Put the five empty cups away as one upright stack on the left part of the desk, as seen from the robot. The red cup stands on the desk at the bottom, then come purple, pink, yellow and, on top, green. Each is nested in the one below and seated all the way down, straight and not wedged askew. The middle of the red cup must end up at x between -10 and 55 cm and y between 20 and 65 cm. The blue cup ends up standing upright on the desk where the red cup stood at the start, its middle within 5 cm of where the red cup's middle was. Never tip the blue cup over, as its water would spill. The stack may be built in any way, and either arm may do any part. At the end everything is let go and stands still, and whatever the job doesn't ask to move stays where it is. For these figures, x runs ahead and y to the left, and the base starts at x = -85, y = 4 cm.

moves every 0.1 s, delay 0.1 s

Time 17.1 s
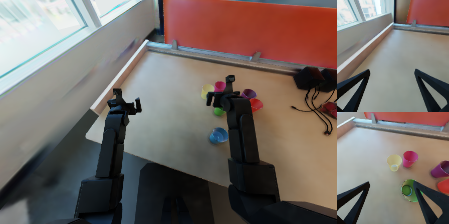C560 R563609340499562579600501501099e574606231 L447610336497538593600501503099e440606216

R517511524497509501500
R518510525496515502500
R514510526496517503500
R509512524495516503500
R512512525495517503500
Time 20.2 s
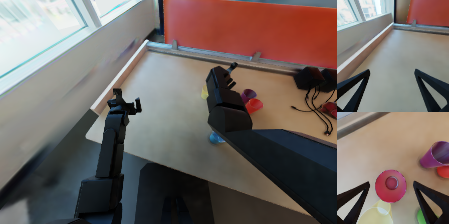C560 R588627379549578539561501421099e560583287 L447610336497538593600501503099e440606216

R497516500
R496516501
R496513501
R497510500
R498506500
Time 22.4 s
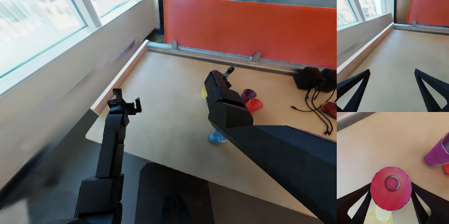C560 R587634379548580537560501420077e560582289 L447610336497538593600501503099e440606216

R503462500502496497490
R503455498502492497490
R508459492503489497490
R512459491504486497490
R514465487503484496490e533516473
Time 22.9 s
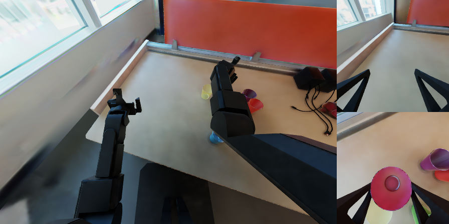C560 R587618378540581542571502430077e565586284 L447610336497538593600501503099e440606216

R512471486503483496490e535513473
R511481484503482497490
R508487483502482498490
R508493481501482498490
R509495482501482498490
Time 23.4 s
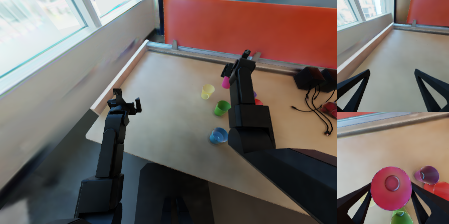C560 R592607372525579555590502457077e580592272 L447610336497538593600501503099e440606216

R509498481501483498490
R509499481501483499490
R509500480500483499490
R513500480500483498490
R512500480500486498490
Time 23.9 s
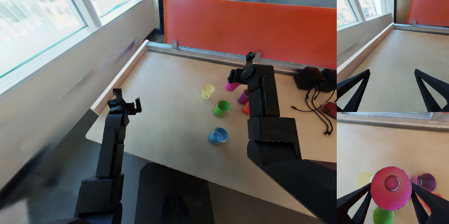C560 R594606365504579561600502491077e595592261 L447610336497538593600501503099e440606216

R512502480500489498490
R504502487500494499490
R503503492
R497502496
R497502496
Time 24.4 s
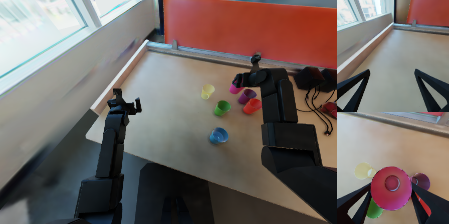C560 R598606360498579562600500504077e603590255 L447610336497538593600501503099e440606216

R497503496
R497503496
R497503497
R498502498
hold
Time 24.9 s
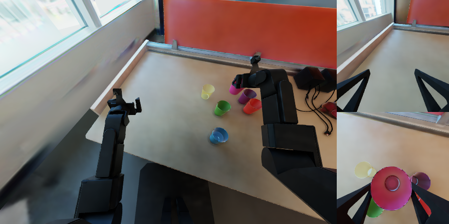C560 R598606360498579562600500504077e603590254 L447610336497538593600501503099e440606216

hold
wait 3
R512499500
R524499500
R542500499
R557501499
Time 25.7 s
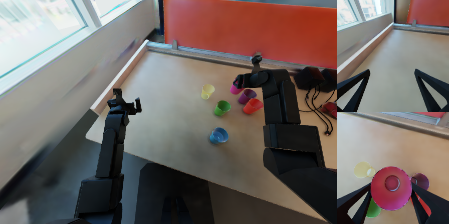C560 R601606360497578563600500506077e605589254 L447610336497538593600501503099e440606216

R558502500498503500490
R551501502
R539502504
R533505503
R524507501
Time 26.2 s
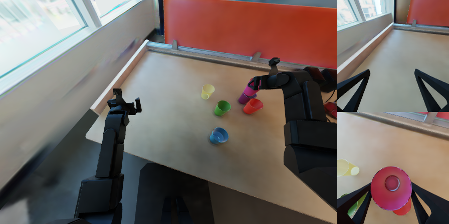C560 R622609359498579562600498505077e614583252 L447610336497538593600501503099e440606216

R519504501
R513498503
R509494504
R506492505
R506492504
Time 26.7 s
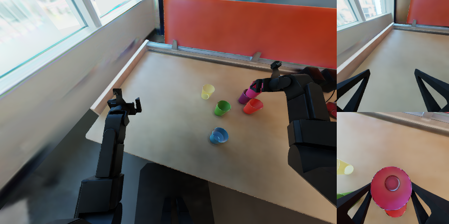C560 R627613358499580560600499504077e616581253 L447610336497538593600501503099e440606216

R506493504
R506493504
R505502503
R502512501
R499525498
R498532498
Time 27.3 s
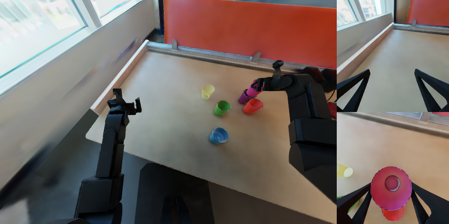C560 R629613360498578563600500503077e617580253 L447610336497538593600501503099e440606216

R496536496
R493537496497499501490
R493531496
R496527495497500501490
R496517497
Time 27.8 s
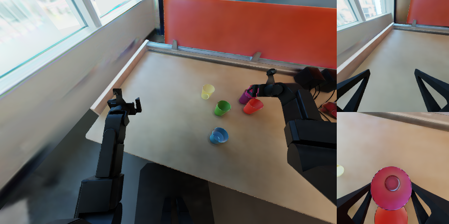C560 R630625360498577563600500503077e616581254 L447610336497538593600501503099e440606216

R493511498
R492507500
R493506500
R493506500
R493506500
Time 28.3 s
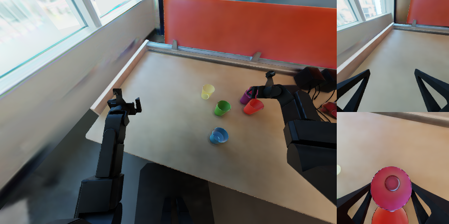C560 R631627360499578563600500502077e616581254 L447610336497538593600501503099e440606216

R494504500
R497502500
R499500500500500500524
R499500500500500500524
R499500500500500500517
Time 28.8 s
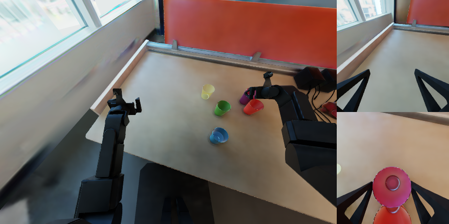C560 R629628360498578562600500503090e615581254 L447610336497538593600501503099e440606216

hold
hold
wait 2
R500506500
R500512501
R499517500
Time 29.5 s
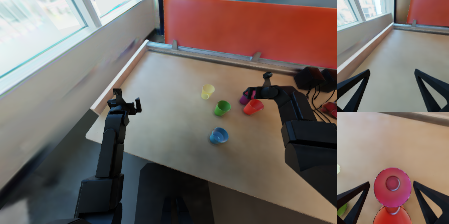C560 R629630360498578563600500503099e615581254 L447610336497538593600501503099e440606216

R499514501
R500506501
hold
R501497502
R501497502
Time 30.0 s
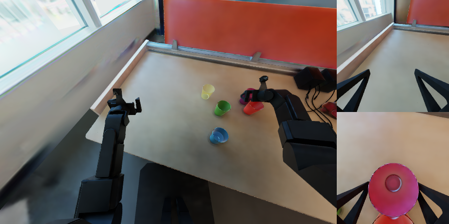C560 R628635360498579562600500503099e614582256 L447610336497538593600501503099e440606216

R501497502
R501498501
hold
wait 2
R501498500500500500470
R501498500500500500470
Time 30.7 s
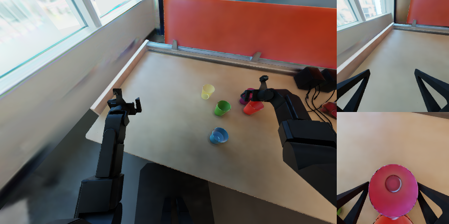C560 R629635360498578562600500503093e614581256 L447610336497538593600501503099e440606216

R501499500500500500483
R501498500500500500493
R501499500500500500493
R501499500500500500493
R500489500
R500478500
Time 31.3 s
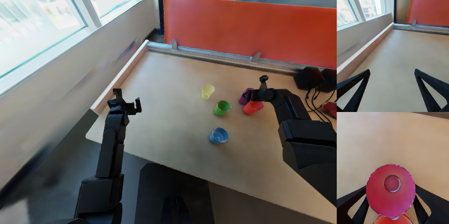C560 R628634360498579561600500503077e614581256 L447610336497538593600501503099e440606216

R498464500502501500490
R500452500503502499490
R498454495503503499490
R497458492504505499490
R493465488503507499490
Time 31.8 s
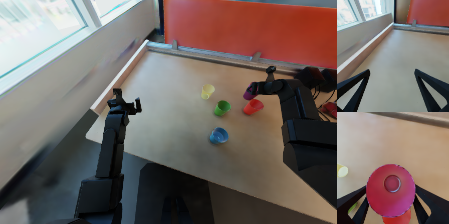C560 R627619359501580560600500498077e614583253 L447610336497538593600501503099e440606216

R488470486503508500490
R480476484503509500490
R477482480502510500490
R475488475503512500490
R476491472503514499490
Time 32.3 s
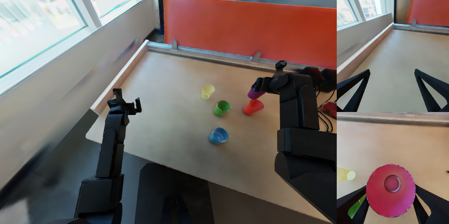C560 R623608351514580559597499478077e608589247 L447610336497538593600501503099e440606216

R472495470502514500490
R473495471502514501490
R477495476503509501490
R481496480502505500490
R491498486501503500490
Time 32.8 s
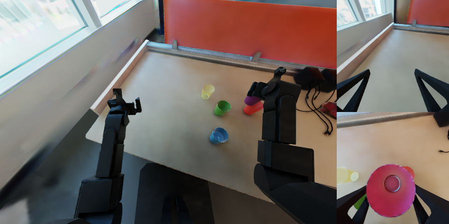C560 R614606339528579555589500455077e596598241 L447610336497538593600501503099e440606216

R494498494
R497499495e503499495
R497500495e503499495
R497500496
R500499496
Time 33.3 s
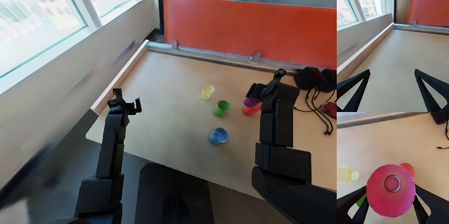C560 R612607337529579555588500453077e594599239 L447610336497538593600501503099e440606216

R501498497
R501499498
R501499498
hold
hold
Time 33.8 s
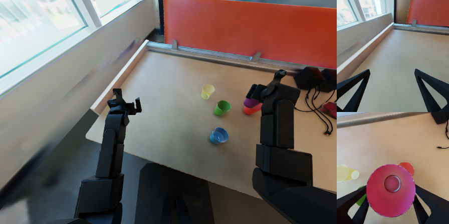C560 R612607336529579555588501453077e595599238 L447610336497538593600501503099e440606216

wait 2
R511499502
R522499503
R534500504
R538504504498503499490
R533509505498503500490
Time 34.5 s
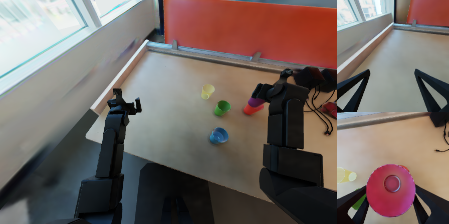C560 R619606336528578556589500454077e599597237 L447610336497538593600501503099e440606216

R526510507
R519511505
R514511504
R507506504
R504502503
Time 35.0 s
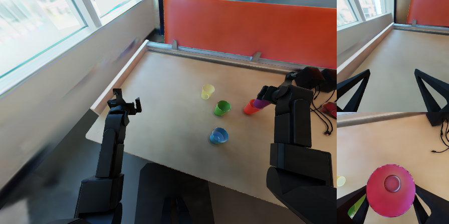C560 R628611337529579554588499453077e603595237 L447610336497538593600501503099e440606216

R503498504e504496503
R503498504e504496503
R504498503
R499500504
R498508503
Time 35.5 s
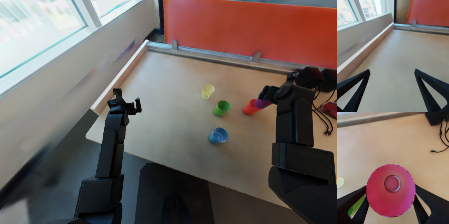C560 R630611338529579554588500452077e604594238 L447610336497538593600501503099e440606216

R497516502
R497525499
R494533498
R493536496
R493536494497499502490
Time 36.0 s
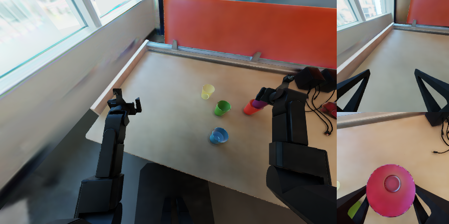C560 R631617340531577556588500452077e603595238 L447610336497538593600501503099e440606216

R496531493497500502490
R497528492497500502490
R496519494
R495513493
R494509494
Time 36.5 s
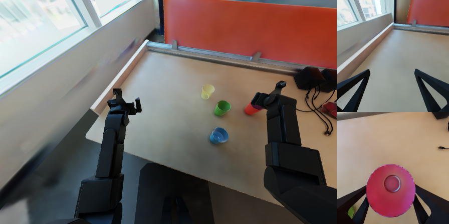C560 R632625340531577556588499452077e601596238 L447610336497538593600501503099e440606216

R494509494
R494509495
R494509494
R495506496
R497503498
R499500500500500500524
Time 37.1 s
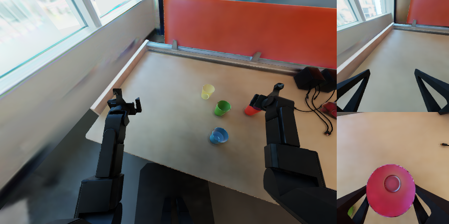C560 R630628339530578555588500453077e601596237 L447610336497538593600501503099e440606216

R499499500500500500524
R500499500500500500517
hold
hold
hold
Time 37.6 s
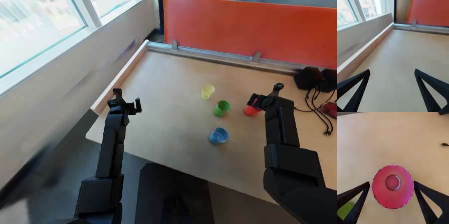C560 R630628339530578555588500453099e601596237 L447610336497538593600501503099e440606216

hold
R500506501
R500512502
R500518501
R500517502
R501509502
R501503502
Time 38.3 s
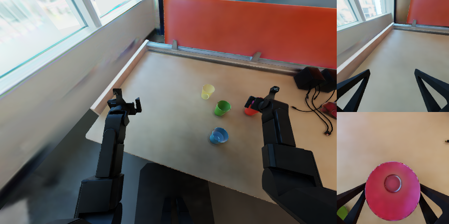C560 R630634339530578554588499452099e600597237 L447610336497538593600501503099e440606216

R501498503
R501498503
R501497503
R501497503
R501497503
R501497503
R501497503
R501497502
R501498501
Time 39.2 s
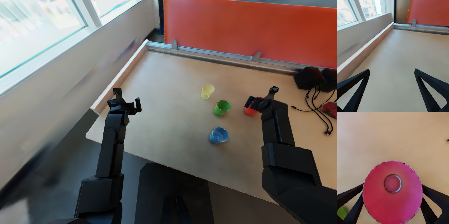C560 R630634339530579554588500452099e600597237 L447610336497538593600501503099e440606216

hold
hold
R500499500500500500470
R500499500500500500470
R500499500500500500483
R500499500500500500493
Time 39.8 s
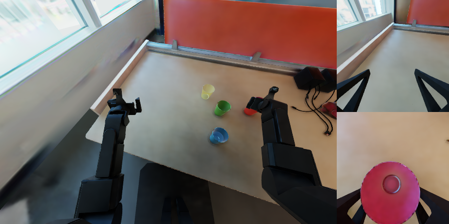C560 R630634339530579554588500452077e600597238 L447610336497538593600501503099e440606216

R500499500500500500493
R500499500500500500493
R500488500
R500476500
R498463502
R498453505503500498490
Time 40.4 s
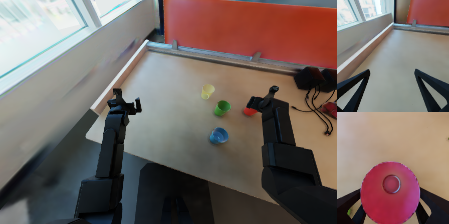C560 R629632339527581552588501453077e600596238 L447610336497538593600501503099e440606216

R495452506504499497490
R491454508504499496490
R485461508503497496490
R479466509504494497490
R474472509503492498490
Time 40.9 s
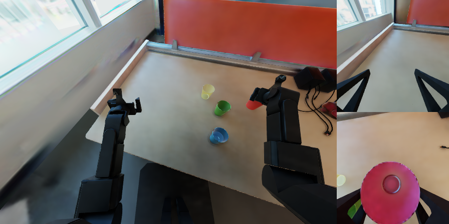C560 R623616340526580553589501455077e600596240 L447610336497538593600501503099e440606216

R470476509502491498490
R463479511503490498490
R457482511503490498490
R446488512502487499490
R439490514503485499490
